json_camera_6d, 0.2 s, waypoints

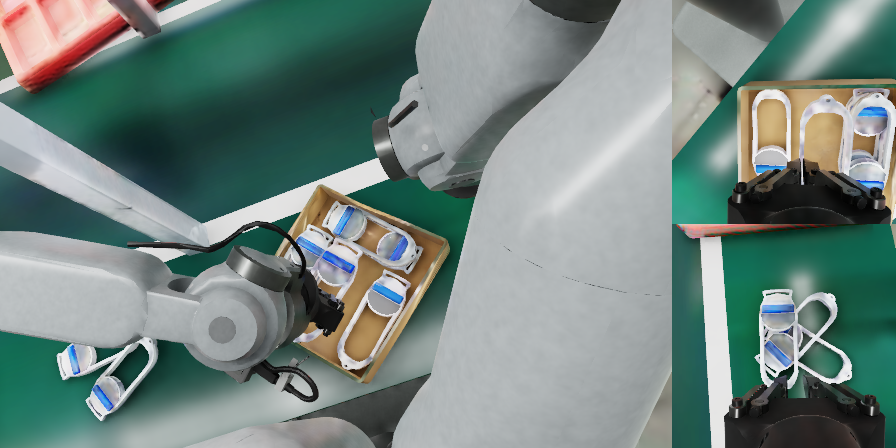R 222 -43 776, 42 11 90, 22 95 -21, 20. L -2 105 795, 31 12 94, -83 -45 33, 5. Camera 865, -23 -27 -93
{"right": {"position": [0.222, -0.043, 0.776], "rotation": [0.881, -0.284, -0.379, 0.215, 0.953, -0.214], "gripper": 0.020}, "left": {"position": [-0.002, 0.105, 0.795], "rotation": [-0.463, 0.885, 0.039, -0.829, -0.448, 0.334], "gripper": 0.005}}

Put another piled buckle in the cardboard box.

{"right": {"position": [0.253, -0.041, 0.796], "rotation": [0.881, -0.284, -0.378, 0.215, 0.953, -0.214], "gripper": 0.020}, "left": {"position": [0.007, 0.115, 0.827], "rotation": [-0.461, 0.887, 0.038, -0.831, -0.445, 0.334], "gripper": 0.000}}
